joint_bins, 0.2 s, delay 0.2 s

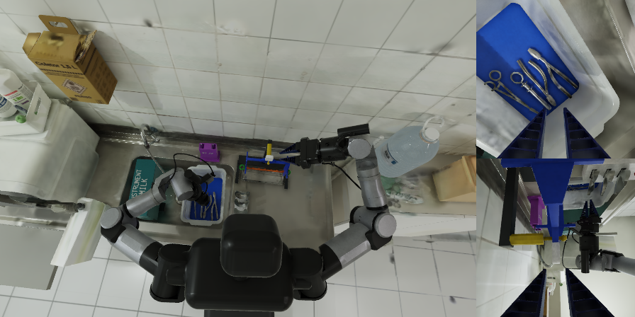R joints -66 -77 26 -81 -134 85 34, 411 -162 453, 7 79 -61, -100 9 0, 25. L joints -43 68 -37 -124 82 84 69, 287 170 158, 0 -27 -96, -62 -75 21, 24. Camera 53 12 1326, 37 0 -93, 2 -100 1

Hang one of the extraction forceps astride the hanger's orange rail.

128 128 128 128 128 128 128 63 124 125 106 123 105 126 90 56
